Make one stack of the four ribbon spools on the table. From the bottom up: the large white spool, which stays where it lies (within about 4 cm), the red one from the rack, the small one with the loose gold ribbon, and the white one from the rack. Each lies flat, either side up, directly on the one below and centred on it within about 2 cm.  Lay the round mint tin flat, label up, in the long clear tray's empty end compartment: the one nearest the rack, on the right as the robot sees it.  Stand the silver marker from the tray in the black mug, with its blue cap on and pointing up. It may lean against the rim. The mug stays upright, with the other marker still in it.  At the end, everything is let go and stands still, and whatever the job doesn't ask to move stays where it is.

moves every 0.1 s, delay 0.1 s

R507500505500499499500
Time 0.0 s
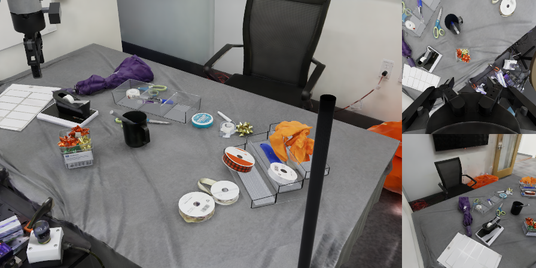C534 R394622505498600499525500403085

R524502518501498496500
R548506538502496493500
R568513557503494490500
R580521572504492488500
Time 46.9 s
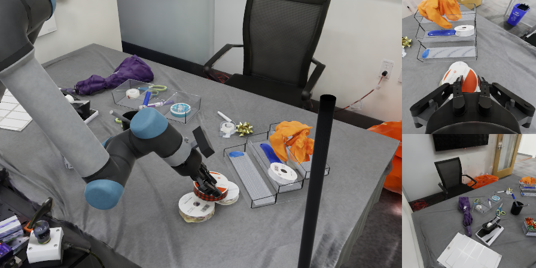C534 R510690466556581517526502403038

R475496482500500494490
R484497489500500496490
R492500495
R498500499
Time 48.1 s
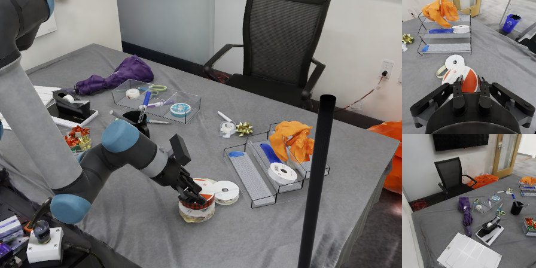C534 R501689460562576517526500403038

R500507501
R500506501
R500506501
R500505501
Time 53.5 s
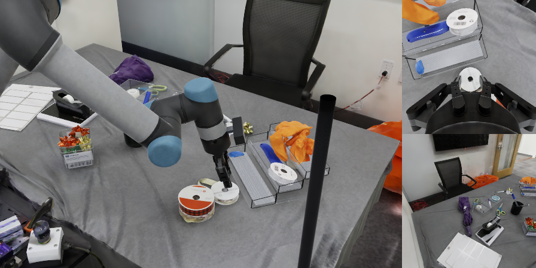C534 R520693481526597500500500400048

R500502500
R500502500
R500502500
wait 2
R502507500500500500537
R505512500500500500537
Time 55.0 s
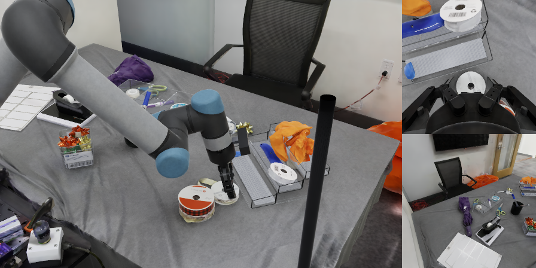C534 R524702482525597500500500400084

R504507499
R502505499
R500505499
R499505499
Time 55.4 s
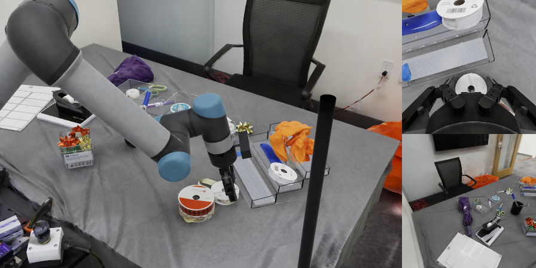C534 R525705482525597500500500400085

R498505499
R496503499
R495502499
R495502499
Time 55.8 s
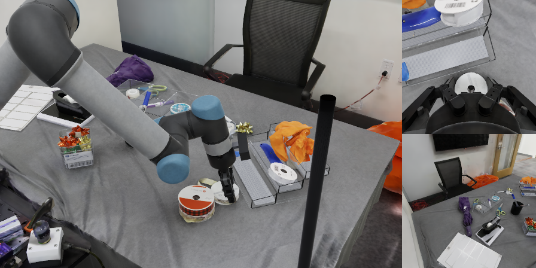C534 R524706482525597500500500400084

R497500499
R498499499
R498498499
R498497499
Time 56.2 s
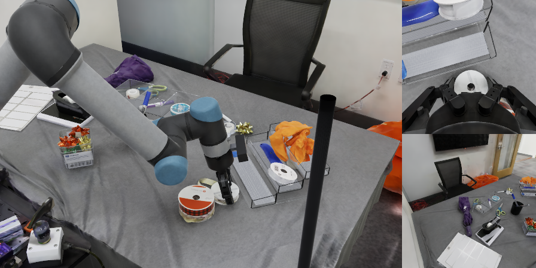C534 R522708482525597500500500400084

R498496499
R498496500
R498496500
R498495499
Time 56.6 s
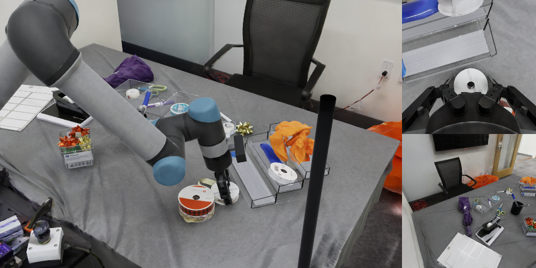C534 R521708481525597500500500400084

R499495499
R499495500
R499496500
R498496499
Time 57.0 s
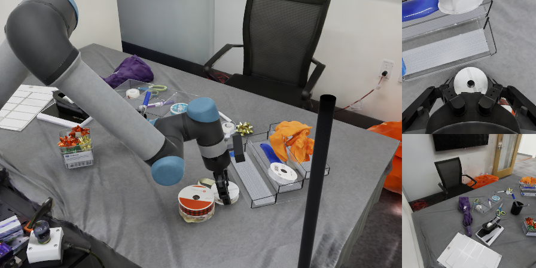C534 R520708481525597500500500400084

R498495499
R499495500
R500495500
R501496500
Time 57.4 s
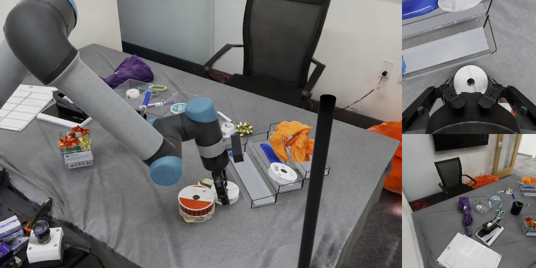C534 R519708481525597500500500400084

R501496499
R501496499
R501497500
R501498500
hold
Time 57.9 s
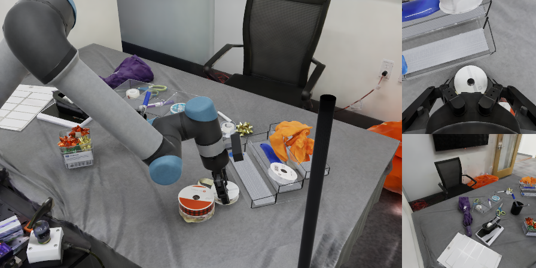C534 R519707481525597500500500400084

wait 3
R500499500500500500460
R500500500500500500460
R500500500500500499460
R500501500500500500460
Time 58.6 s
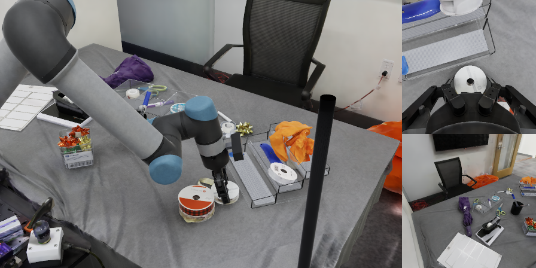C534 R520706482526597500500500400079

R500501500500500500460
R500501500500500500460
hold
hold
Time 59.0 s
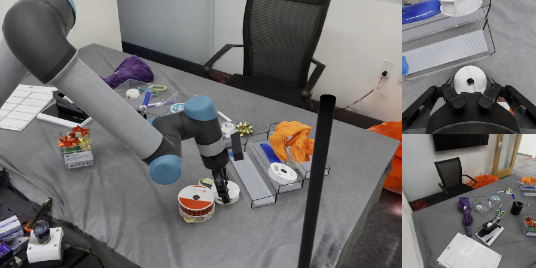C534 R520706482526597500500500400079

hold
hold
R501491501
R503481502
R504464502
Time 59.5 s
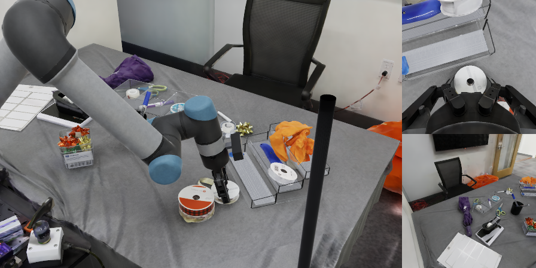C534 R520706481526597500500500400079

R503454502
R501464501
R501482501
R501496501
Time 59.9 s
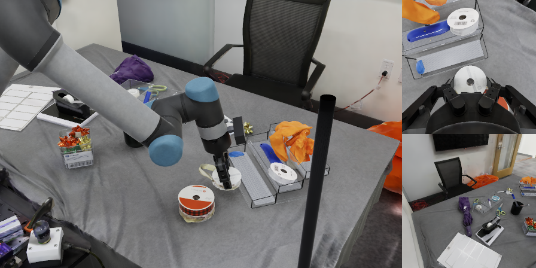C534 R520693482526597500500500400079

R501497501
R501497501
R501497501
R501498501
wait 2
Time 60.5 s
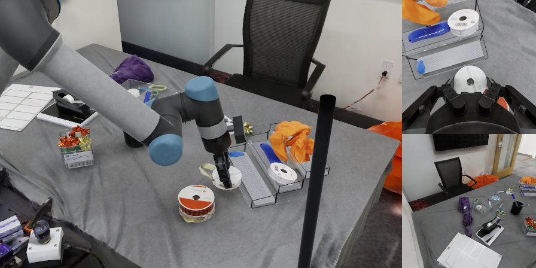C534 R521693482526597500500500400079

hold
R489497488
R462493464
R435491444
R437492449
R465496472
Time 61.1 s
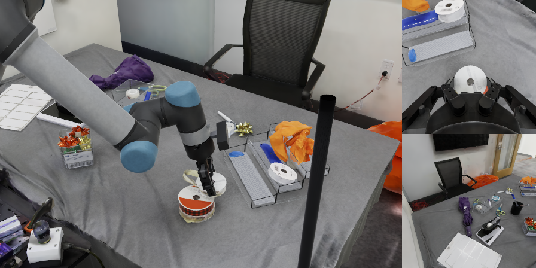C534 R506691470526597500500500400079

R491499491
R500501498
R499501498
hold
hold
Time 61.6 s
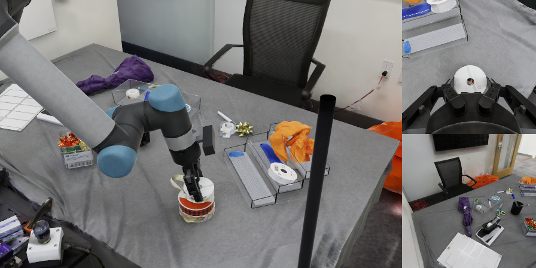C534 R501690465526596500500500400079

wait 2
R500503500
R500504500
R500505500
R499505500
R499506500
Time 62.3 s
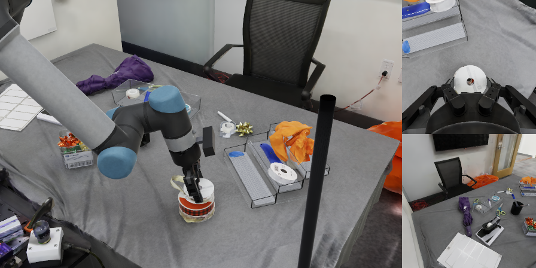C534 R501690465527596500500500400079

R499506500
R500506500
R499505500
R499505500
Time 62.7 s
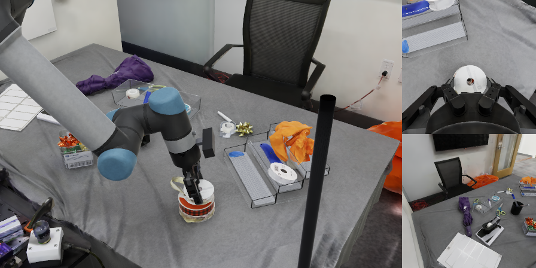C534 R501692465527596500500500400079

R499505500
R500506500
R500506500
R500505500
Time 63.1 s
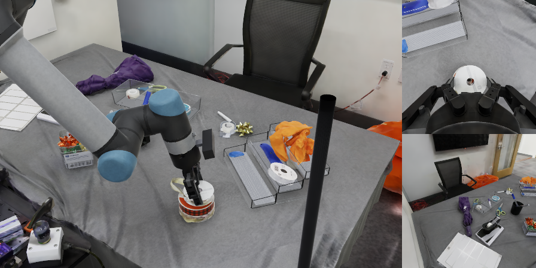C534 R501693465527596500500500400079

R499505500
R499505500
R499505500
R500504500
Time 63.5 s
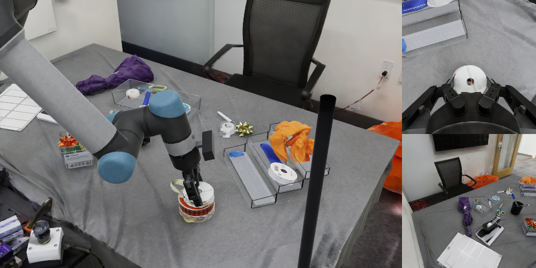C534 R501693465527596500500500400079

R500503500
R500503500
R500502500
R500502500
hold
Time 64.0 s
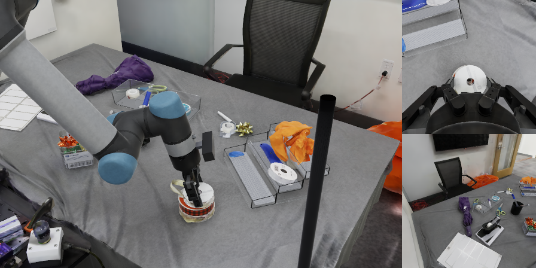C534 R501694465526596500500500400079

hold
R500500500500500500514
R500500500500500500506
R500500500500500500506
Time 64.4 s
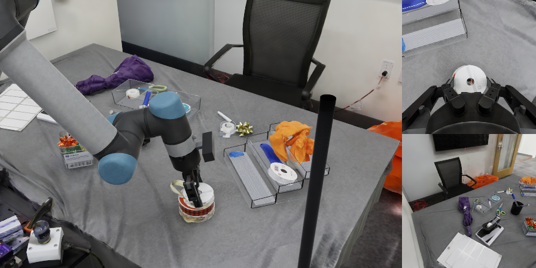C534 R501694465526596500500500400080

hold
hold
hold
hold
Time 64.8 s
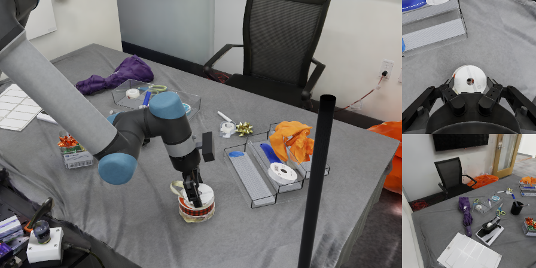C534 R500694465526597500500500400085

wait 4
R500478500
R500455500
R501458500
R501480500
R501498500
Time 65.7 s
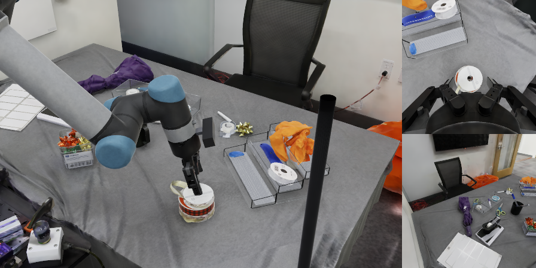C534 R500684465526597500500500400085

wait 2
R505498502
R519497506501496500500
R539495513502491500500
R558494521503486499500
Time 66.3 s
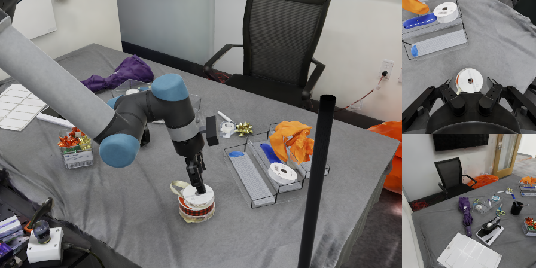C534 R503683465526596500501500400085

R570493527503484498500
R575493532503482498500
R575494535503480498500
R571495537504480497500
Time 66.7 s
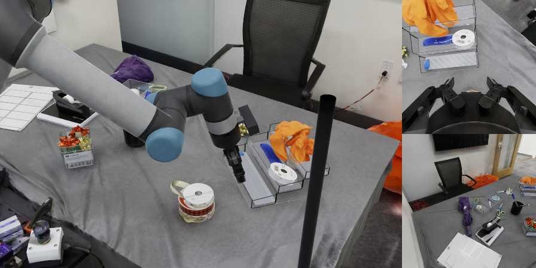C534 R530679475527596510523504403085

R563496535504482497500
R551497532503484497500
R537499526502487498500
R522501518501491499500
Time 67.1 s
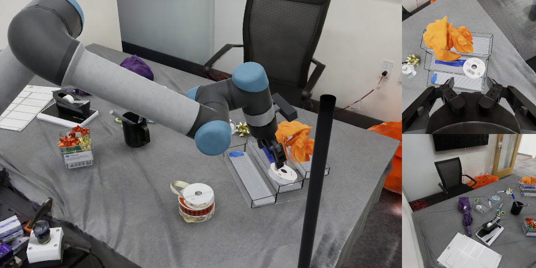C534 R550677485528594519541507409085

R509502510501496500500
R501502505
R499503504
R499502503
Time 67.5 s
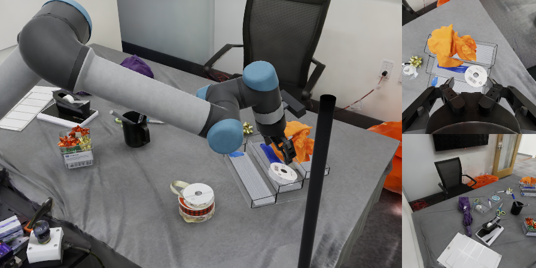C534 R556677489528593523548507413085

R499502503
R499501502
hold
hold
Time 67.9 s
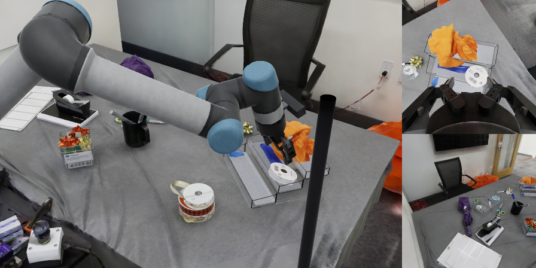C534 R556677490528593523548507413085

hold
R501505501500500500460
R502509502500500500460
R503511502500500500460
R503510502500500499472
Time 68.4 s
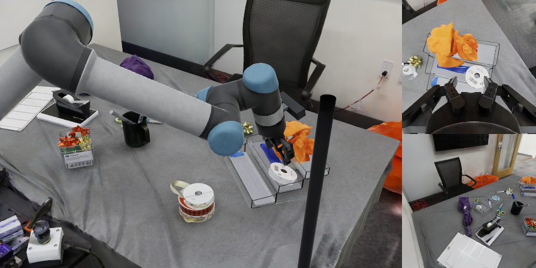C534 R556679490527593523548507413061

R503508502500500499488
R503508502
R503507502
R503506501
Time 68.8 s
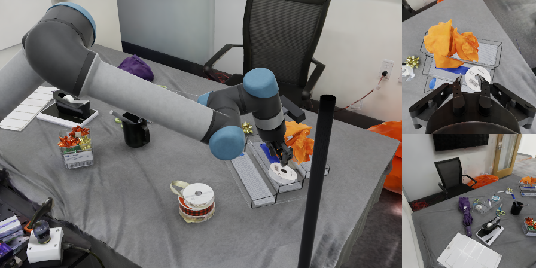C534 R557682491528593523548507413041

R503504501
R503504501
R503504501
R502504501
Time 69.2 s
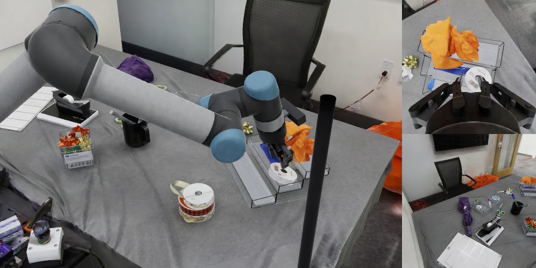C534 R557684491528593523548507413041

R502503501
R502503501
R502503501
R502503500
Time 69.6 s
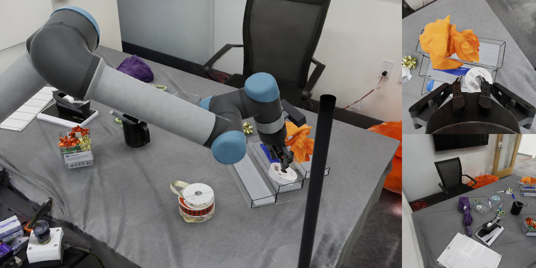C534 R558685492528593523548507413041

R502502500
R502502500
R502502500
R502502501
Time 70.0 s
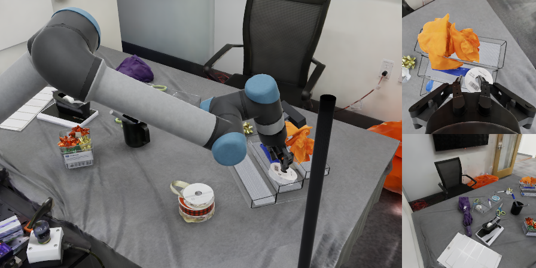C534 R558686492528593523548507413041

R502502501
R502501501
R503502500
R503502500
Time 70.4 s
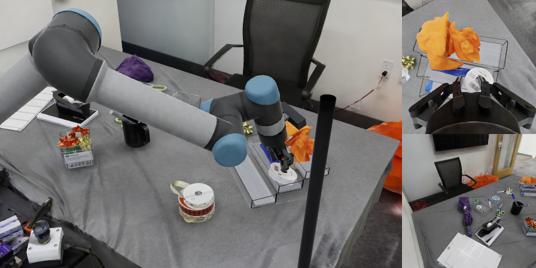C534 R558687492528593523548507413041

R502502500
hold
hold
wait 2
R501500500499501500460
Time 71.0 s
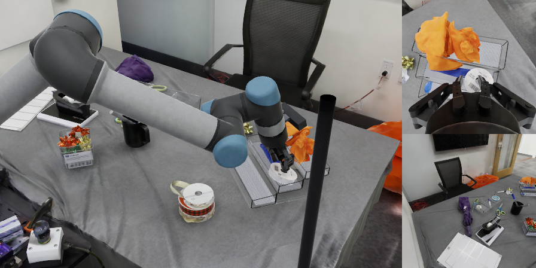C534 R558688492528593523548507413041

R501500500500500500460
R500500500500500500460
R500500500500500500471
R500500499500501500470
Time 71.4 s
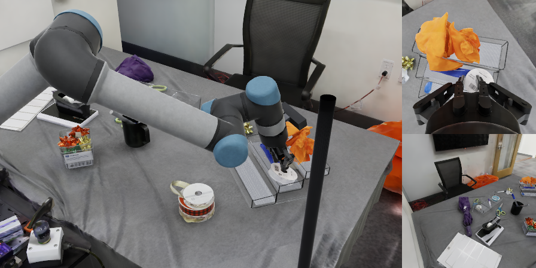C534 R559688492528593523548507413029

R500500499500500500470
hold
hold
hold
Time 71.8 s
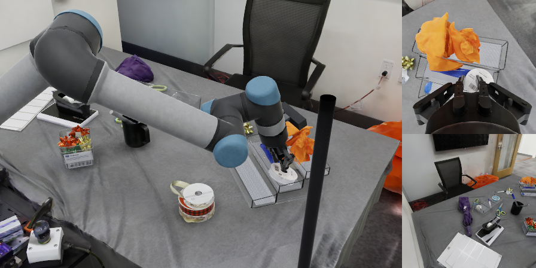C534 R559688493528593523548507413029

hold
R498493499
R497485498
R493475497
R491468496
R489464495
